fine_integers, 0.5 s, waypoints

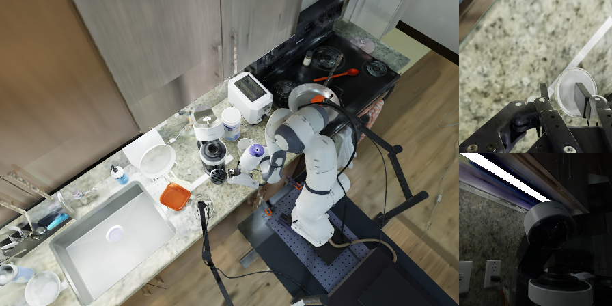R 391 136 42, 15 22 -96, 69 67 26, 33. Camera -83 552 1556, 37 -29 -89, -63 -77 -1
39091,13629,4208,11789,28216,4045,3326

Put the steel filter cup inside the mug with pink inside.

39559,13618,2961,11688,28277,4007,3303
